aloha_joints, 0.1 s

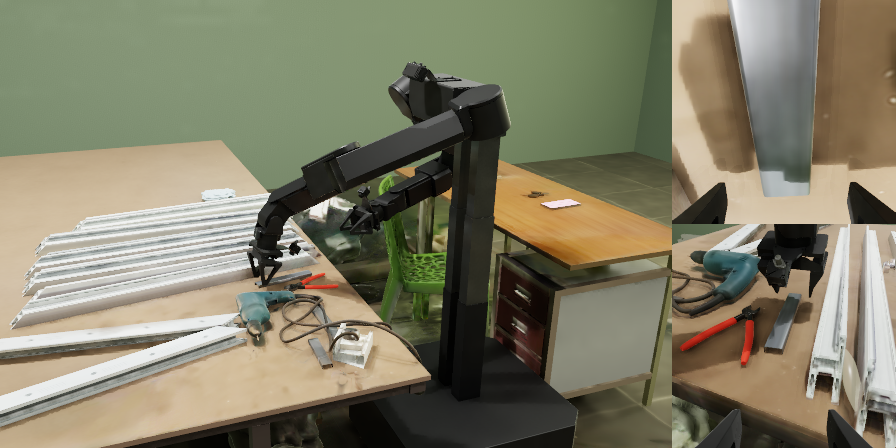R joints 35 12 10 -113 -2 8 -1, 247 -126 94, 90 38 -21, 38 -92 -1, 44. L joints 69 8 -115 39 -48 -50 30, 551 -17 26, 22 5 -98, -14 99 2, 60. Camera 947 1683 820, -32 -88 -34, -94 34 0
[1.204, 0.148, -2.015, 0.681, -0.835, -0.865, 0.520, 0.60, 0.607, 0.206, 0.180, -1.977, -0.038, 0.145, -0.024, 0.44]

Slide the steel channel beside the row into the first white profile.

[1.167, 0.156, -1.981, 0.625, -0.855, -0.841, 0.529, 0.60, 0.607, 0.206, 0.180, -1.977, -0.038, 0.145, -0.024, 0.44]
